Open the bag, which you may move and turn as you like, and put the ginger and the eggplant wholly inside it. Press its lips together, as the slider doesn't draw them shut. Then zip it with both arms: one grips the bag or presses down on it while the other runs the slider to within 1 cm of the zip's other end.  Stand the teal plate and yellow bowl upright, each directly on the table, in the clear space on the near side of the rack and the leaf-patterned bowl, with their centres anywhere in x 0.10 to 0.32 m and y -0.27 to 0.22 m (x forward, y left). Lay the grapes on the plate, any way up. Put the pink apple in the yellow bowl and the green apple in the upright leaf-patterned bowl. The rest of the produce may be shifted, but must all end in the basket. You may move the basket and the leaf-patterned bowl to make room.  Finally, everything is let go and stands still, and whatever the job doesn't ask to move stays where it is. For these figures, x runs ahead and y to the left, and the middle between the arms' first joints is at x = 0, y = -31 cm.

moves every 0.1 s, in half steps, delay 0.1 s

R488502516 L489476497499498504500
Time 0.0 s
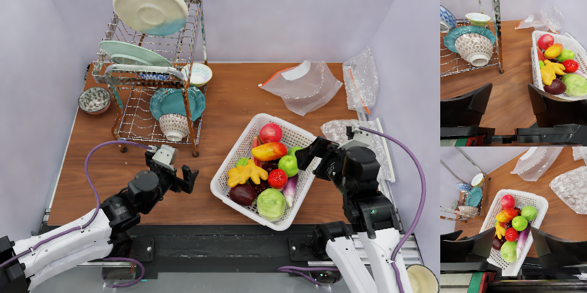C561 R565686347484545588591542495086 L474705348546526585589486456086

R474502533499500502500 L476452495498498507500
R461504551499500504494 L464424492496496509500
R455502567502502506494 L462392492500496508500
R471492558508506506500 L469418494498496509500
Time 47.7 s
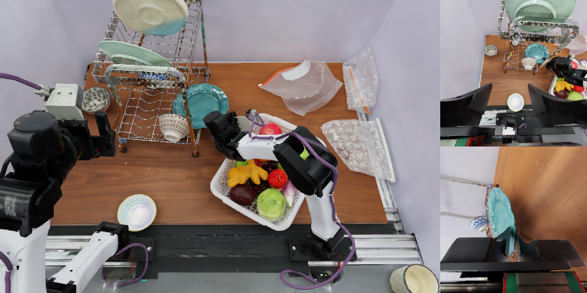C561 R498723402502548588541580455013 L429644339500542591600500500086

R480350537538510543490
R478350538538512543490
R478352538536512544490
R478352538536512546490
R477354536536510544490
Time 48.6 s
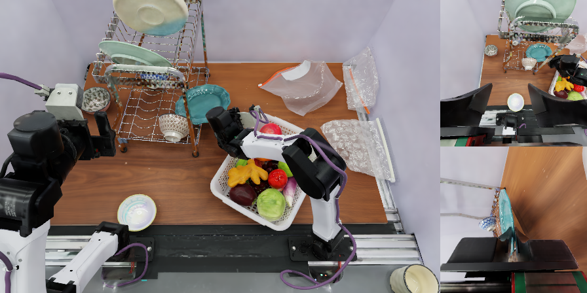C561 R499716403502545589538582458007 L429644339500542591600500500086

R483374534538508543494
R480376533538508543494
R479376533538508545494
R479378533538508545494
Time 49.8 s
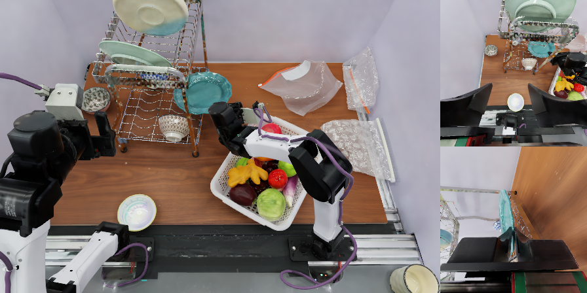C561 R499705405501537593527589464007 L429644339500542591600500500086

R481462514515498514494
R482468511512498513494
R486476508511498509494
R488482508508498506494
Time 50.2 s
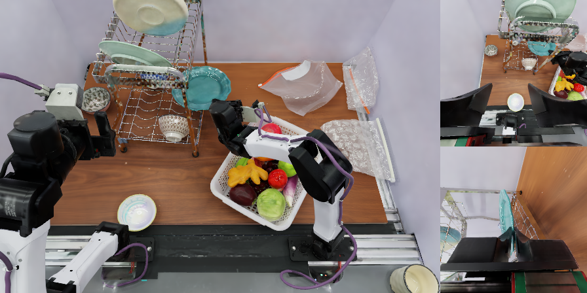C561 R498702406500533595522592468007 L429644339500542591600500500086

R491490505505498503494
R492500502
R496508499
R498514499
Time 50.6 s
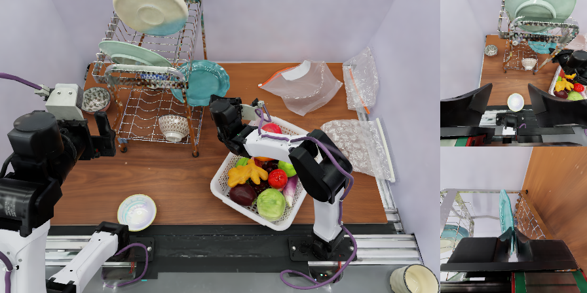C561 R497698407499528596518594472007 L429644339500542591600500500086

R499516498496498495494
R499516498
R499514498
R499512498
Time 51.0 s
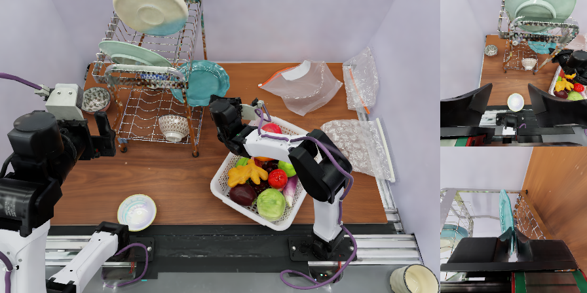C561 R497699407499529596520594472007 L429644339500542591600500500086

R499508498
R499506498
R499504498
R499506498
R515500494498496499494
R528494488496494499494
R548486480496488499494
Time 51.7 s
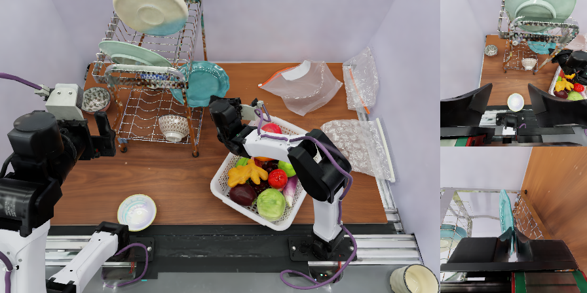C561 R497700407498529596520594472007 L429644339500542591600500500086

R569474473496486499494
R584452467498484501494
R585434465501480502494
R561440467501480504494
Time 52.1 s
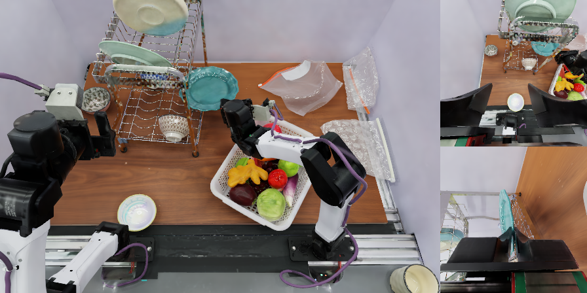C561 R509698405494533594524592469007 L429644339500542591600500500086

R554454457501478502494
R551472446498476501494
R543494446493478498494
R544494437495478497494
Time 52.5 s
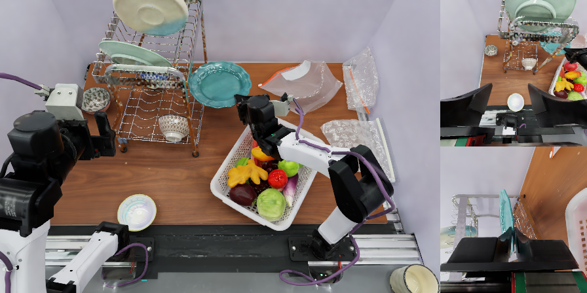C561 R517692401488532594524593471007 L429644339500542591600500500086

R544486431498478499494
R538490431498478501494
R537492420498478501494
R532492418499478502494
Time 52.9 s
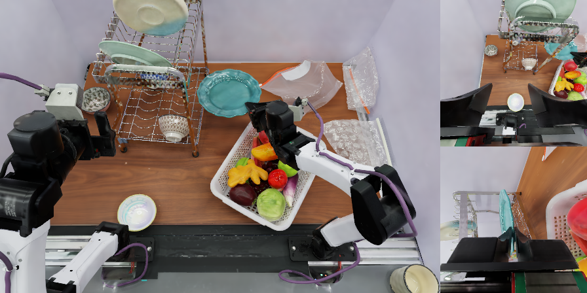C561 R525690393482534592527592471007 L429644339500542591600500500086

R524502424498482501494
R528508417498480501494
R530510416498480501494
R525516430496484499494
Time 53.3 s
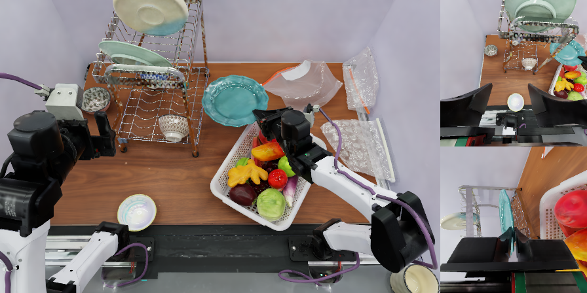C561 R530687383475532591527593475007 L429644339500542591600500500086

R521514423496482499494
R514512419496480499494
R509522431494482500494
R506524421493480498494
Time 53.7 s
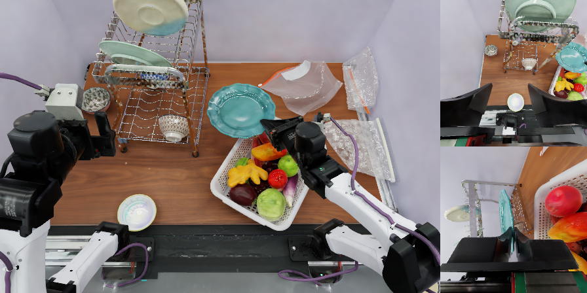C561 R535685373471531590528593477007 L429644339500542591600500500086

R503526418493478498494
R501534431491480496494
R489532420491472496494
R473532416491462496494
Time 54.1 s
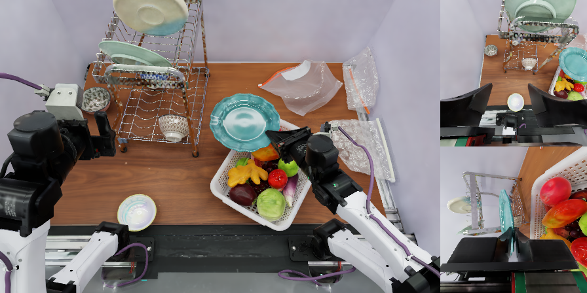C561 R537684363465530589529594480007 L429644339500542591600500500086

R472536425491464496494
R459536416491458496494
R447534411491454496494
R454536428491462496494
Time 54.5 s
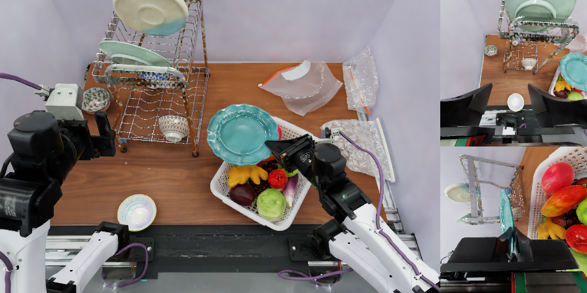C561 R535683354454530584532593484007 L429644339500542591600500500086

R448536428491460496494
R447534432491460496494
R455534446491468496494
R450532450491470498494
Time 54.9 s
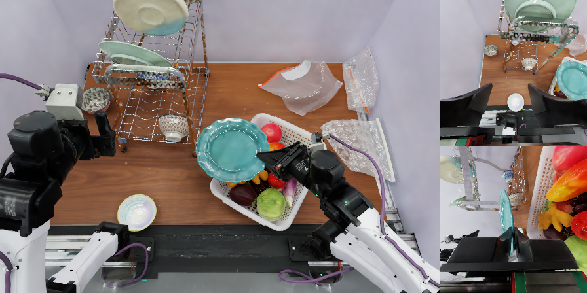C561 R528684345441531575535593489007 L429644339500542591600500500086

R450528458493474498494
R449528463493476498494
R452522472496482499494
R458516485496490501494
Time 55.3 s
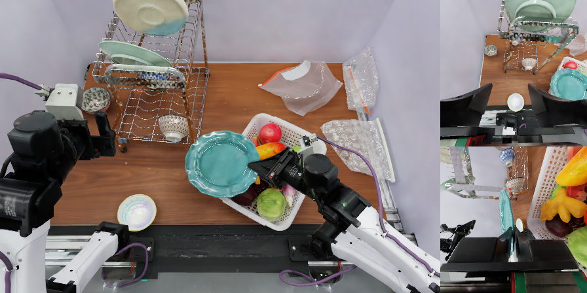C561 R521687338432534565538592491007 L429644339500542591600500500086

R464506492499494504494
R467498495502496508494
R472494498503498510494
R472488496503498510494
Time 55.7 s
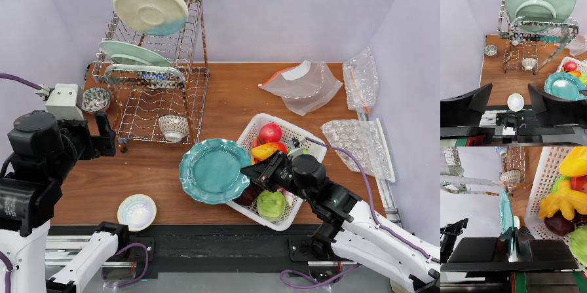C561 R517689337432538563541591491007 L429644339500542591600500500086

R472490496501498510494
R472494496500496508494
R478492496500498508494
R483486499501498510494
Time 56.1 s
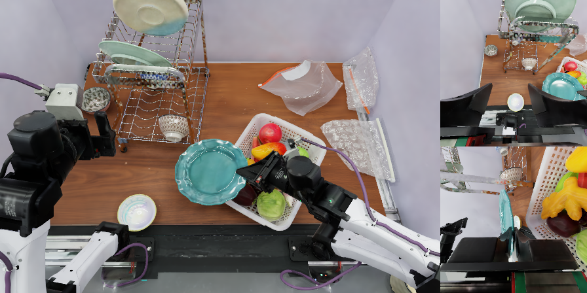C561 R514690336432538562542590491007 L429644339500542591600500500086

R487484498503498512494
R489484497501498512494
R489484497501498510494
R489488497501496510494
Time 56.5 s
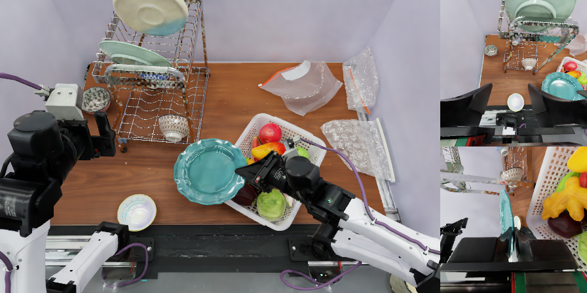C561 R514690337432537563541591491007 L429644339500542591600500500086

R491490496500496508494
R493494496502496506494
R494502495
R496508495
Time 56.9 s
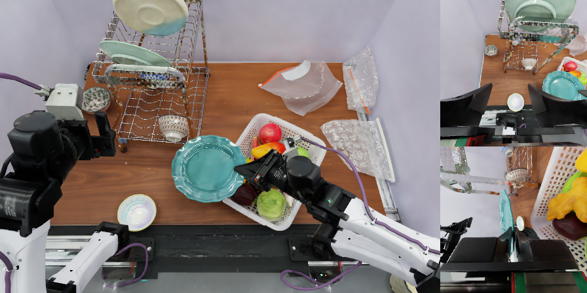C561 R513687337430533564537593493007 L429644339500542591600500500086

R498512494
R501514496
R501510498
R502506499
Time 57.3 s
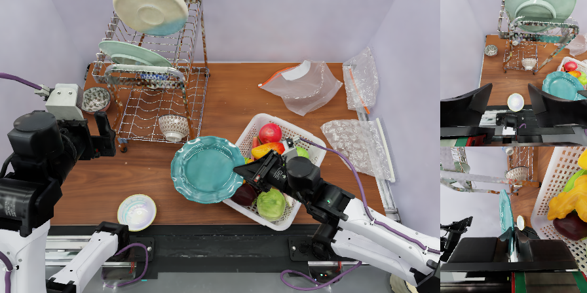C561 R513688336429533563537593493007 L429644339500542591600500500086

hold
hold
hold
R473502502
R444504500499496498494
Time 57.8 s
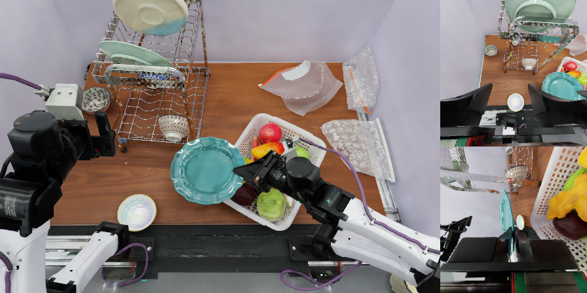C561 R512688336429533562537593493007 L429644339500542591600500500086

R417500501
R405484509501496504494
R432458518507502510494
R430430523512504519494
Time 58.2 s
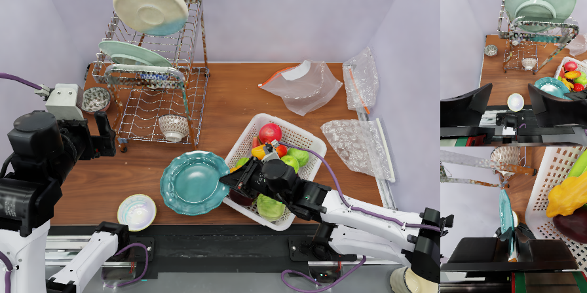C561 R501699333429546554548587490007 L429644339500542591600500500086

R420418526514504525494
R421428521512502521494
R413442517509500518494
R415450516508500514494
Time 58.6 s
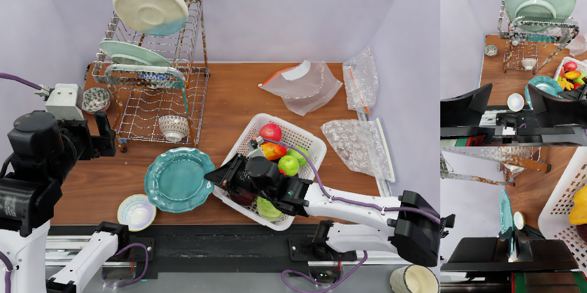C561 R491695335426541554544589493007 L429644339500542591600500500086

R420448517506502515494
R411446518507500517494
R411446516507500517494
R411446516507500517494
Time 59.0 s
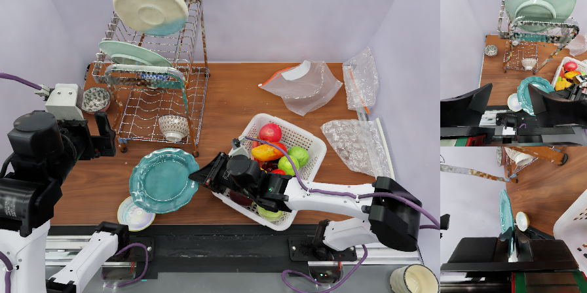C561 R478696335425541551545589494007 L429644339500542591600500500086

R406448513506500515494
R404450514506498515494
R404450514506500515494
R403456516506498513494
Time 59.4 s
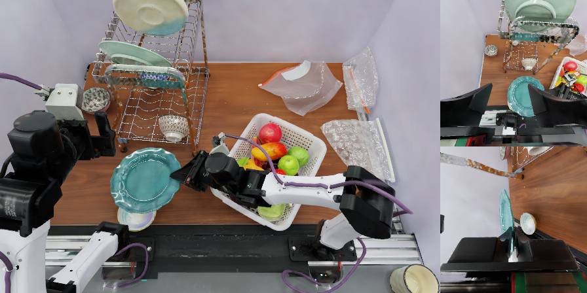C561 R466696336423540549544590496007 L429644339500542591600500500086

R404460514506498513494
R406462515505498511494
R406470515507494508494
R406476515507490504494
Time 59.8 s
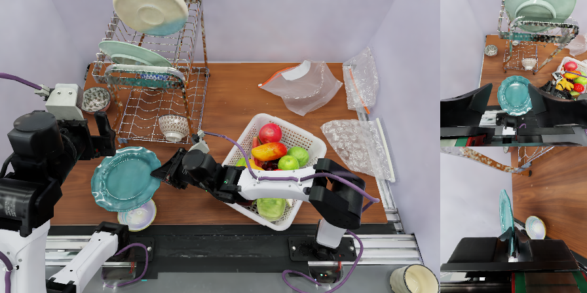C561 R451697338421539547543590497007 L429644339500542591600500500086

R413480515508488500494
R412490513507484496494
R416500512508482491494
R428504509505484490494
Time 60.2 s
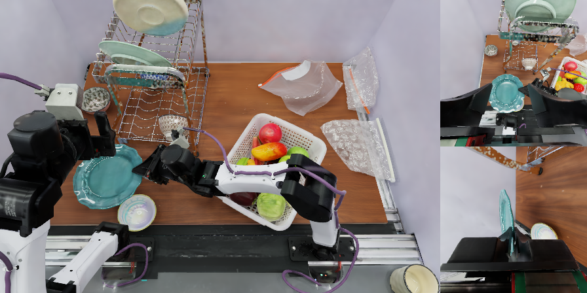C561 R438698341419539544544590501007 L429644339500542591600500500086

R431514512507484488494
R433518513506484486494
R445508512505486490494
R448516513505486490494
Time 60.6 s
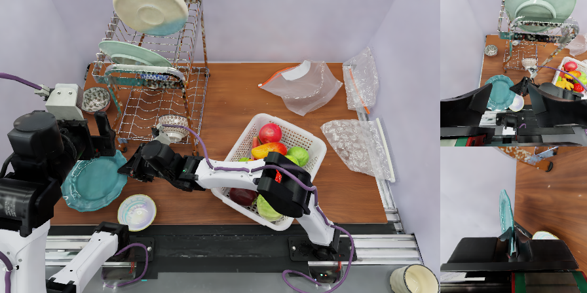C561 R425704343418542538548587507007 L429644339500542591600500500086

R448522515505486488494
R456512513504490493494
R461526516504492493494
R471536515502494493494
